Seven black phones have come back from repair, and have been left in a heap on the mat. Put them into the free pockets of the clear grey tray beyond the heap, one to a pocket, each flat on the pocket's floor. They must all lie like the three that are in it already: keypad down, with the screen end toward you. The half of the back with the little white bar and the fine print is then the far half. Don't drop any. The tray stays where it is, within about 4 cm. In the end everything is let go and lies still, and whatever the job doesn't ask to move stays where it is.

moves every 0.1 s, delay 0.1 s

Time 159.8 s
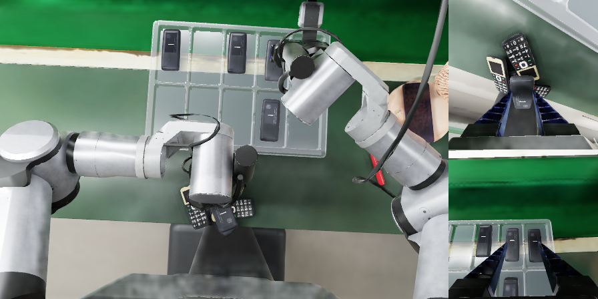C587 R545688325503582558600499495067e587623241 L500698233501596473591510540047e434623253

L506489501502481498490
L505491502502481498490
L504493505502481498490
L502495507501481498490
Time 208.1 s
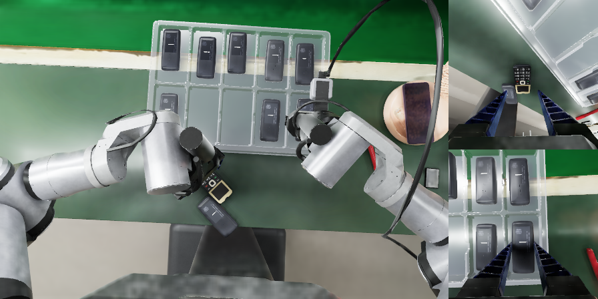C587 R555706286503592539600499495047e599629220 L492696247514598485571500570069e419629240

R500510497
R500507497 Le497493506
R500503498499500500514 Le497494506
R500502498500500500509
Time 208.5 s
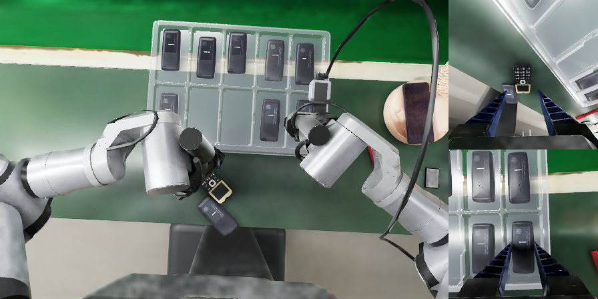C587 R555709286503592539600499495048e599629219 L492696247514598485571500571069e418627241

R500501498500500500506
R500502498
R501502498
R501502498
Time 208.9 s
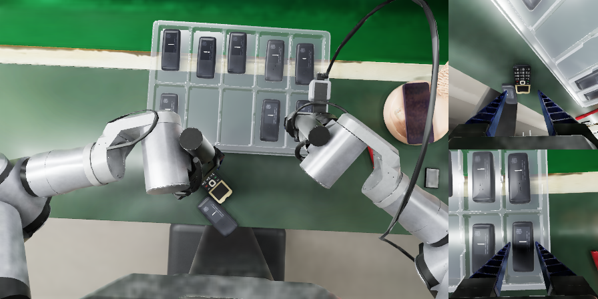C587 R555709286503592539600499495055e599629219 L492696247514598486571500570069e418627242

R500501498
hold
hold
hold
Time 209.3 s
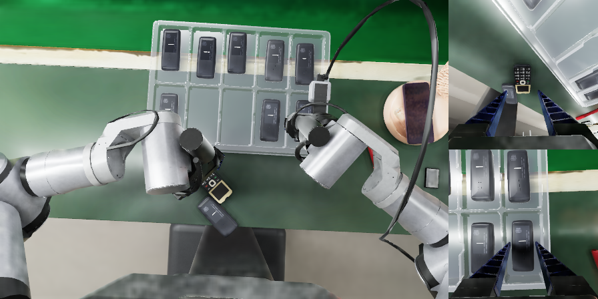C587 R555709286503592538600499495055e599629219 L492696247514598485571500570069e418627242

hold
R500485500 L503507497
R500470500 L507513494
R499467504 L508514492
R499469504501500500512 L506512492
R500471502500500500512 L505511493
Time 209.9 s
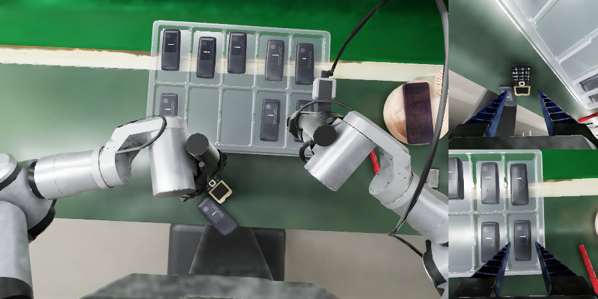C587 R555699285503593538600499495057e601627220 L494700245514598486571500570069e420629241

R500473504501500500508 L505510493499499500500
R500478503 L505508495
R500483502 L504507496
R500489502 L502504497
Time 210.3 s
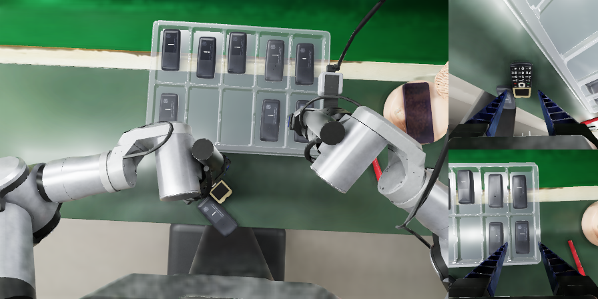C587 R555690285503592538600499495067e603624223 L496704243514598486570500571069e422630240

R500495502 L501506497
R500498502 L501508498
R500498502 L500509498
R500498502 L500508499
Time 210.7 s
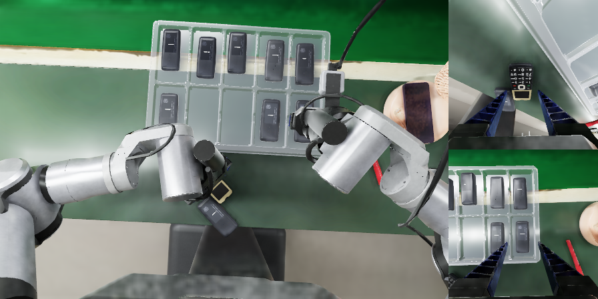C587 R555689285503592538600499495067e603624223 L496706243514598486570500571069e422631239

R500499502 L501508498
L501508498
Re503495504 L501506498
Re503495503 L500503498500500499460
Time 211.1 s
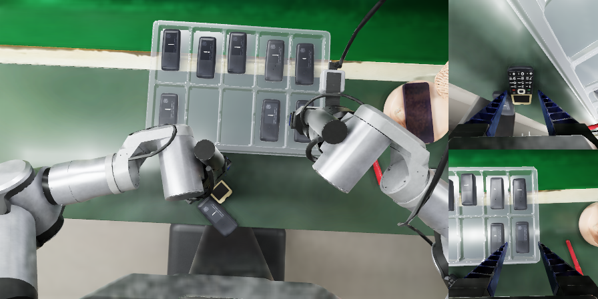C587 R555688286503592538600499495067e603624223 L496709243514598485570500571069e422632238

L501501498500500499460
L500500499500500500473
L500500499500500500484
L500500499500500500484
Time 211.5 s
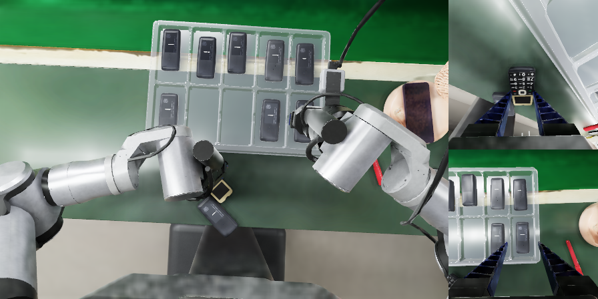C587 R555688286503592538600499495067e603623224 L496710243515598486570500571047e422632238

L500500500500500500484
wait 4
R490496499499499508500 L502485501501501498490
R480493498498499516500 L503470503502501496490
R488494500499500511500 L503476504502501497490
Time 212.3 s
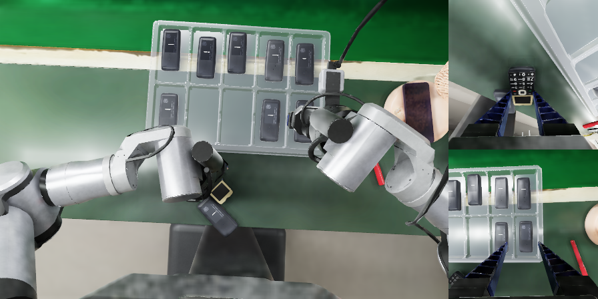C587 R551688285495593537600507496067e605622223 L497706242516598486570499571047e421631238

R487495498500499512500 L505482511504504492490
R480494496500498517500 L507481517505507486490
R479492496499499519500 L509478525507507483490
R479492497499499519500 L511478528507507482490
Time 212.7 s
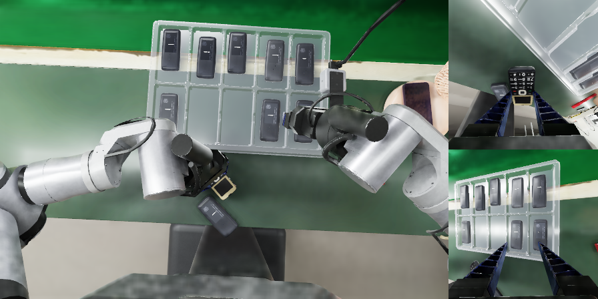C587 R543685285474589537596528498067e608621218 L500697247530595489574484565047e415628238

R481492498498498519500 L512480530506506482490
R482492497497497519500 L511483533506505483490e491497493
R492495500499499511500e500504490 L505491520504502491490e496501494
R493496500498500511500e498505491 L506490519503501490490
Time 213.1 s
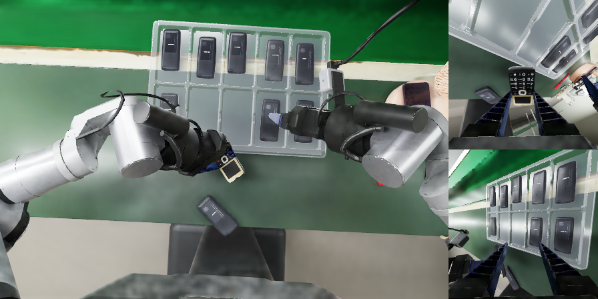C587 R535681284450580533585552501067e610621212 L505690258551586492573462556047e410625236

R485492498497498516500 L512485523505503484490
R486491500496497518500 L510484531507502482490
R487491500495497518500 L509485527506501482490
R490490502494498518500 L507485526506500482490
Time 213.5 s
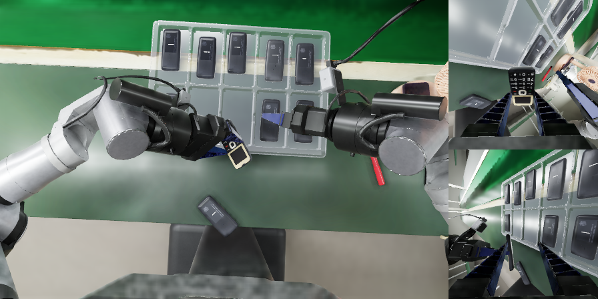C587 R528677283429566526568573502067e608623210 L510683268571570495563439548047e409626234

R491489502494498519500 L507485523507500482490
R493489504494498518500 L504486520508499483490
R495489504494498518500 L503486518508499483490
R498488505494498518500 L500486516508499483490
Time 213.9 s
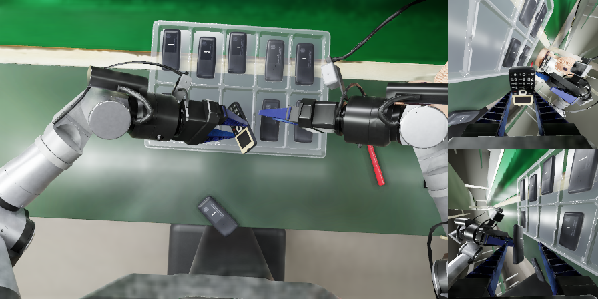C587 R524673283415548519549587499067e604627212 L513677275586552500547422541047e410629229

R500488505493499518500 L498486514508499483490
R502488506493499519500 L495488511508499483490
R504488506493499519500 L493487510509499484490
R507489508493500518500 L491488508510498484490
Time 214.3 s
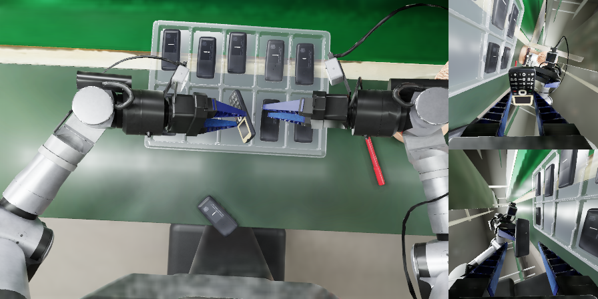C587 R524668284404525513524597492067e598631217 L513671280596528505525408529047e414635224

R508490509494500518500 L490487507510499484490
R497494506496500511500 L490491505506500488490
R486498504498500504500 L492493505503500492490
R483497501 L495494504503500495490
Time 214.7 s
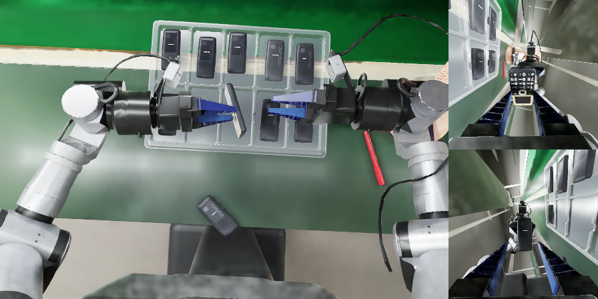C587 R524664287401506512505599486067e591632224 L509666282599508507506402519047e419639222

R486498499 L496495503503501496490
R489499499 L497495503502501496490
R491501498 L498496503501500497490
R491500498 L498496503501500498490
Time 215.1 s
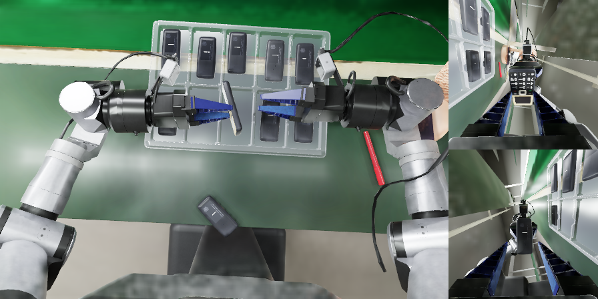C587 R519663287401506512504599486067e590633224 L508665282600502507501401516047e421639223

R492500498 L498496502502501498490
R492500499 L498496502502501497490
R492500499 L498496502502500497490
R495500498 L499497502
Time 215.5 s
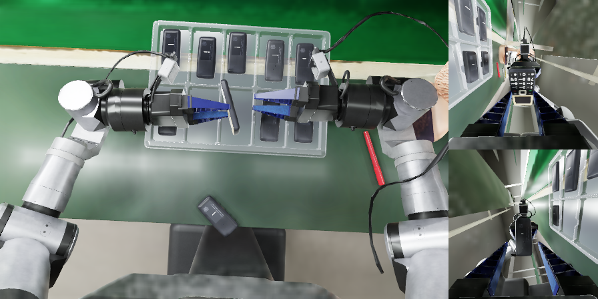C587 R517663287401506512504599486067e589634224 L507664283600498506497401514047e422639224

R498500498 L500498502
hold
L501498501
hold
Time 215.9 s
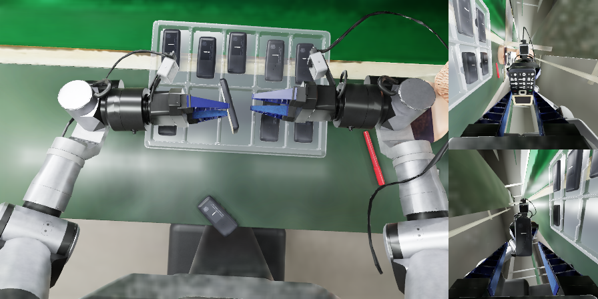C587 R516663287401506511504599486067e588634224 L507663283600497506496401514047e422639224

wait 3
R490500501
R483500502
R481500502
R489499502
R491499501
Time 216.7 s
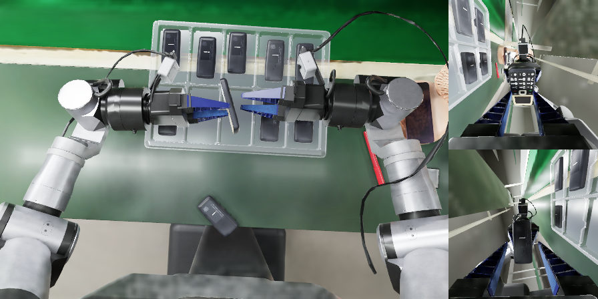C587 R510664288401506512504599486067e586635224 L507663283600497506496401513047e422639224

R491499501501501500500
R491499501
R493500501
R493500501
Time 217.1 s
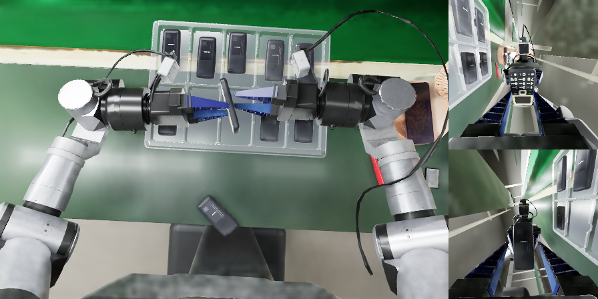C587 R507663288401505513504599486067e585636224 L507663283600497506496401513047e422639224

R492500501
R492499501
R494499501
R497499501501499500462
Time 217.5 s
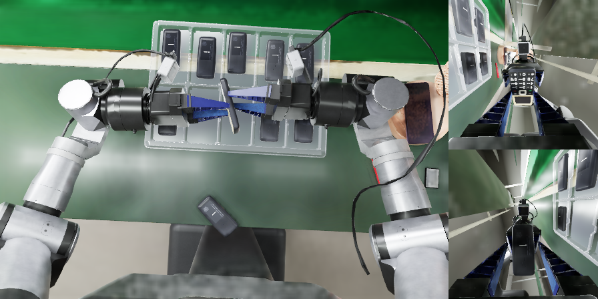C587 R504664288401506513504599486067e584636224 L507663283600497506496401513047e422639224

R499499501501499500462
R500499500500500500475
R500499500500500501484
R500499500500500501484
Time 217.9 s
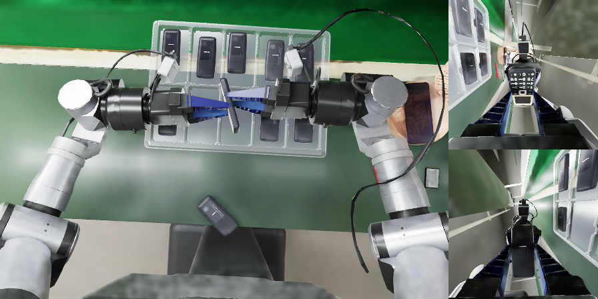C587 R504664289401506512504599487047e583636225 L507663283600497506496401513047e422639224

R500499500500500501484
hold
hold
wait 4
L500500500499500500524
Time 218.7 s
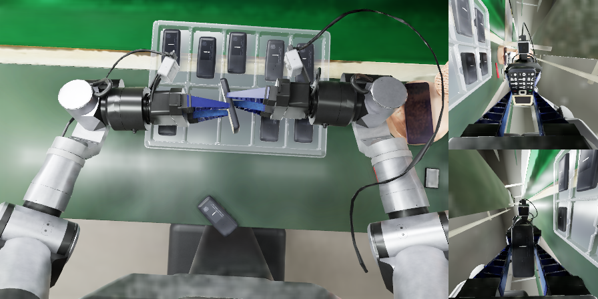C587 R504664289401505512504599487047e583636225 L507663283600497506496401513047e422639224

L500500500500500500524
L500502500500500501518
R501502500
hold
